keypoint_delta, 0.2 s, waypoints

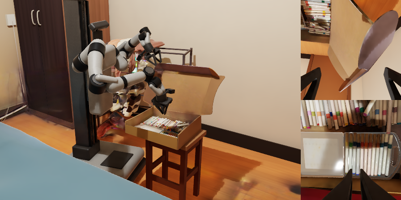R 76 674 1643, 15 96 24, 82 2 -58, 11. L 47 471 1998, 53 82 -21, 37 1 93, 89. Camera 829, 0 34 94, 100 0 0

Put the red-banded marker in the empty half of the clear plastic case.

R514538497496504483488504489
